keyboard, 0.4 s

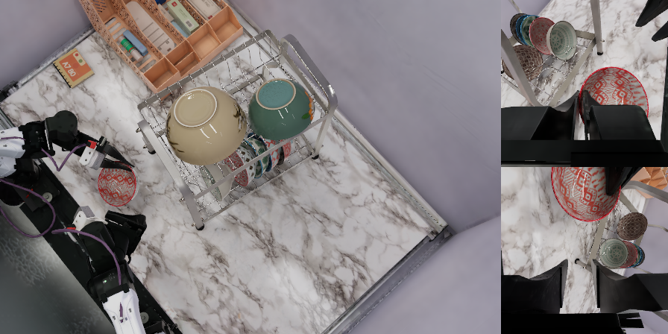R -292 1420 220, -3 70 71, 47 -62 63, 39. L -322 1443 373, 89 22 -41, -44 16 -88, 9. Camera 1592, 0 97 25, 100 0 0

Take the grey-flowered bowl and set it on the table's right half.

R> x1 L> d40 r1 s24 k4 q5 x9
